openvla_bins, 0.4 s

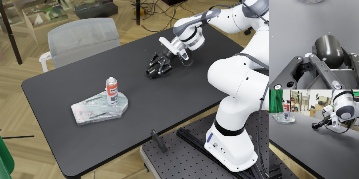R 98 -97 1551, -70 71 11, -59 -65 48, 51. Camera 1063, 0 -71 -70

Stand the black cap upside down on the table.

132 131 137 108 131 145 32
